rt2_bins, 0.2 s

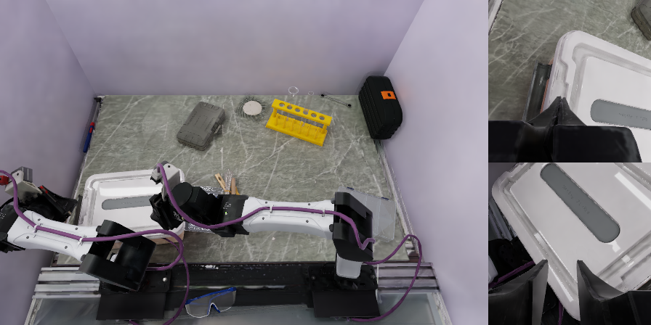R 136 215 220, 37 82 -43, 81 -51 -29, 30. L 175 457 200, 84 -2 -54, 25 -87 43, 0. Camera -166 9 965, 52 -3 -86, -2 -100 2

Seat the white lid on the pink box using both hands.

0 138 119 127 129 138 101 172 128 128 116 127 127 129 255
